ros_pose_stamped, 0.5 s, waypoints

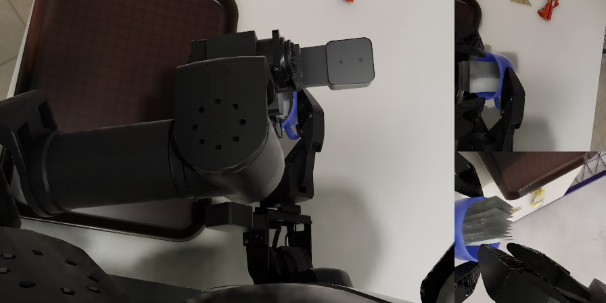R 373 -17 110, 97 22 -9, 18 -46 87, 85. L 348 -1 151, 23 -46 -86, -94 -32 -8, 61. Camera 88 233 875, 22 -24 -94, 23 -93 29
right_pose: {position: {x: 0.3729, y: -0.0170, z: 0.1096}, orientation: {x: 0.592, y: 0.439, z: 0.618, w: 0.274}}
right_gripper: {position: 0.0845}
left_pose: {position: {x: 0.3477, y: -0.0014, z: 0.1511}, orientation: {x: 0.778, y: -0.570, z: 0.235, w: 0.123}}
left_gripper: {position: 0.0610}

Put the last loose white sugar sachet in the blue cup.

right_pose: {position: {x: 0.3731, y: -0.0172, z: 0.1098}, orientation: {x: 0.592, y: 0.439, z: 0.618, w: 0.274}}
right_gripper: {position: 0.0700}
left_pose: {position: {x: 0.3160, y: 0.0639, z: 0.1612}, orientation: {x: 0.765, y: -0.576, z: 0.249, w: 0.145}}
left_gripper: {position: 0.0676}
